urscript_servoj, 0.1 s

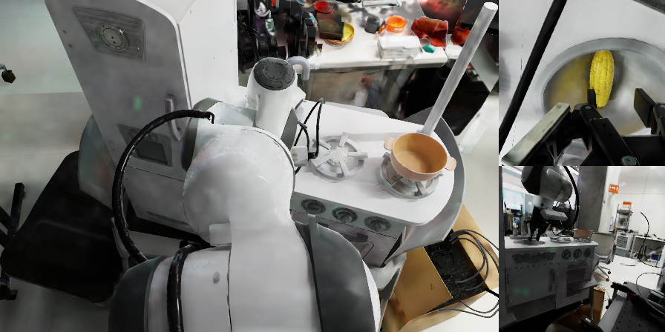R joints 15 43 -18 -90 22 148 -17, 780 -6 291, 32 2 -95, -5 100 0, 43. Camera 156 39 1047, 60 -1 -80, -2 -100 0
servoj([0.2601, 0.7421, -0.3220, -1.5784, 0.3847, 2.5879, -0.2888])
rq_move(130)

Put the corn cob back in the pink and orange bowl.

servoj([0.2631, 0.8059, -0.3456, -1.4906, 0.3737, 2.5274, -0.2232])
